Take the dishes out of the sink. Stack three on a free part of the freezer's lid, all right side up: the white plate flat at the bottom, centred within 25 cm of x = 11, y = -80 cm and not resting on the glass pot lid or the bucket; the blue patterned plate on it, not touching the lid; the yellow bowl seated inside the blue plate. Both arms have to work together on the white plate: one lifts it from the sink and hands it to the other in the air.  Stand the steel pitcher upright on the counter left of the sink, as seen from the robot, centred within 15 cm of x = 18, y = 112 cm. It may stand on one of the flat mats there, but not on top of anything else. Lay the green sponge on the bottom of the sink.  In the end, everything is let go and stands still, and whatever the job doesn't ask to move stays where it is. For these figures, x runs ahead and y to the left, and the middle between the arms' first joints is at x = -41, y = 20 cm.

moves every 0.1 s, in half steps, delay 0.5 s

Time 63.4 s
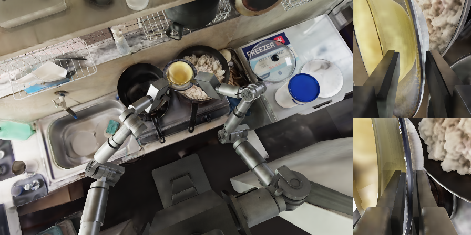C578 R519724342434562542554579470004e566748277 L492720334553559561462581456016e407718236

R611482541500522504497 L434496444
R609482540500522504497 L434496442
R612482539499524502497 L444498455
R614480538499524502497 L455500466
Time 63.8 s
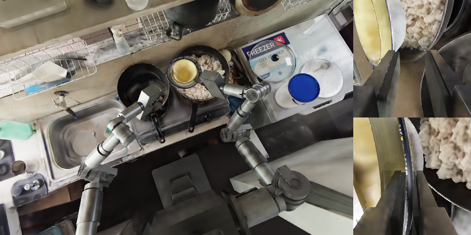C578 R529723345436561547551579467004e571749280 L482715324553558561462581456016e397720232

R614478533501522503497 L475502482
R613478529502524501497 L491502495
R613476524500524500497
R611476524500524500497
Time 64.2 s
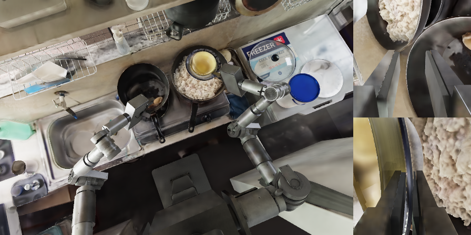C578 R552720353443560556543580458004e581747285 L470714312553558561462581456016e387723227

R615474525502524501497
R615474523502524501497
R597480520500520500497
R576484514500516500497
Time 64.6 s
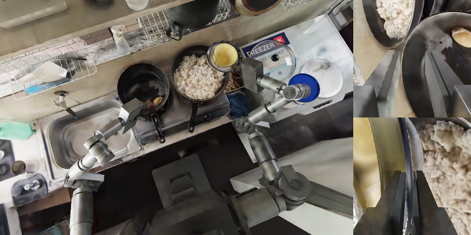C578 R575715359453559565535580452004e592744291 L467714310553558562462581456016e383724225

R540490507501508498497
R512496502e515500499
hold
hold
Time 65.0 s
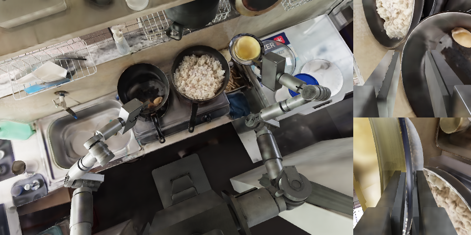C578 R598711364464559573526581447004e602740295 L467714310553558562462581456016e383724225

hold
hold
R511496504501504503497e502498501
R549486517505510504497e505494504
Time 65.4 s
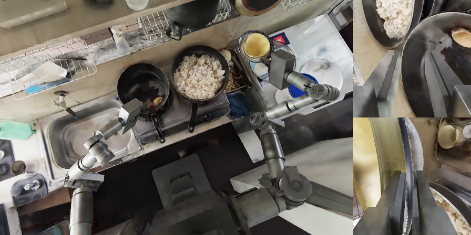C578 R603709365467559574524581447004e607739296 L467714310553558562462581456016e383724225

R600478530511518504497e512486507
R646474537515526506497e520480510
R687480532515534506497e527474513
R720494519513540505497e534470513
R740516500509542505497e538466513
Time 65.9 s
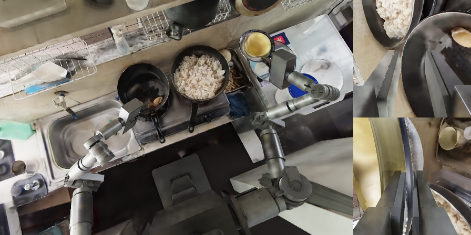C578 R607708366469557576522582447004e608738296 L467714310553558562462581456016e383724225

R743542480503542503497e541466511
R732568459499540504497e541468510
R707590443494536504497e538470506
R678606434490532505497e536474506
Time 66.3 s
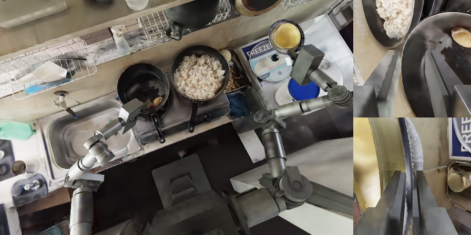C578 R647705373488548587507588453004e613733298 L467714310553558562462581456016e383724225

R642608433490526505497e533478502
R602596441490518505497e530482501
R567578455492512505497e523486500
R536544473494506504497e515490501
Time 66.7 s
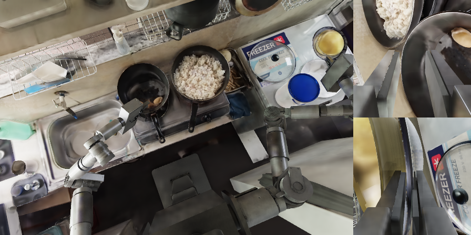C578 R697719365515549586493587451004e621727300 L467714310553558562462581456016e383724225

R512514492e506496500
hold
hold
hold
